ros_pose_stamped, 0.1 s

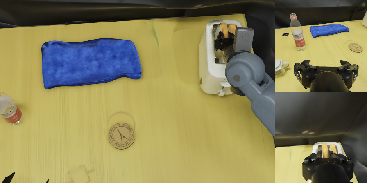R 695 -296 191, 76 -9 -65, -12 -99 0, 21. L 290 332 125, 76 -21 -61, -27 -96 0, 103. Camera 116 29 1195, 37 -3 -93, -7 -100 0
right_pose: {position: {x: 0.6946, y: -0.2959, z: 0.1909}, orientation: {x: 0.906, y: -0.054, z: 0.420, w: 0.023}}
right_gripper: {position: 0.0207}
left_pose: {position: {x: 0.2896, y: 0.3322, z: 0.1251}, orientation: {x: 0.889, y: -0.122, z: 0.437, w: 0.060}}
left_gripper: {position: 0.1032}

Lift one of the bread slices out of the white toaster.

right_pose: {position: {x: 0.6945, y: -0.2960, z: 0.1908}, orientation: {x: 0.905, y: -0.053, z: 0.421, w: 0.024}}
right_gripper: {position: 0.0151}
